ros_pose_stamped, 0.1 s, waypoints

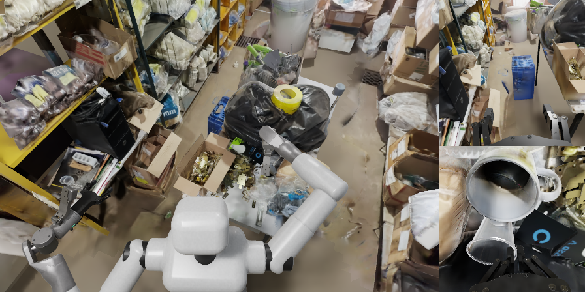R 527 -286 112, 26 -15 -95, 14 98 -12, 5. L 255 435 282, 89 -37 -25, -38 -92 -1, 72. Camera -138 -31 1199, 55 0 -84, 2 -100 2
right_pose: {position: {x: 0.5272, y: -0.2857, z: 0.1121}, orientation: {x: 0.061, y: 0.987, z: -0.069, w: 0.134}}
right_gripper: {position: 0.0049}
left_pose: {position: {x: 0.2552, y: 0.4348, z: 0.2818}, orientation: {x: 0.776, y: -0.156, z: 0.600, w: 0.117}}
left_gripper: {position: 0.0724}

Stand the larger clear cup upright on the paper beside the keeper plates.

right_pose: {position: {x: 0.5254, y: -0.2851, z: 0.1272}, orientation: {x: 0.059, y: 0.986, z: -0.070, w: 0.138}}
right_gripper: {position: 0.0021}
